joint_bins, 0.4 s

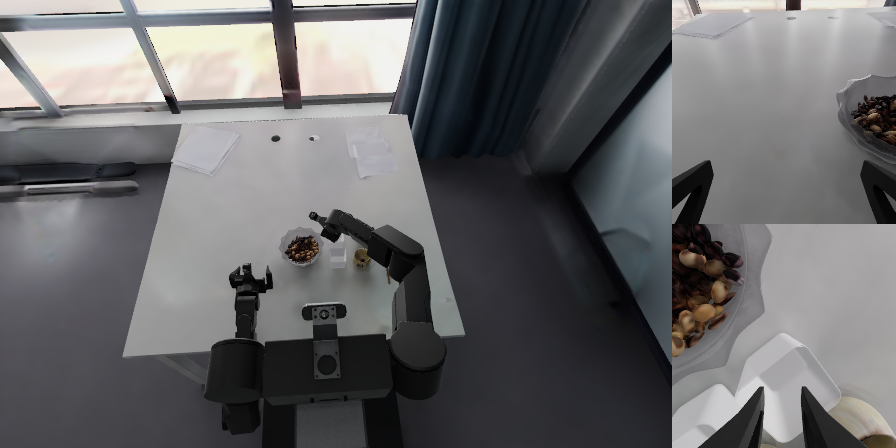R joints -65 10 82 -49 -54 13 62, 593 -44 82, 26 5 -96, 82 -54 19, 25. L joints -6 -8 4 107 7 -2 -32, 433 254 125, 94 0 -34, -1 -100 -3, 99. Camera -176 -9 1321, 55 -3 -83, -6 -100 0

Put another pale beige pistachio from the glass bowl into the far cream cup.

124 114 145 131 148 157 106 66 128 128 128 128 128 128 128 253
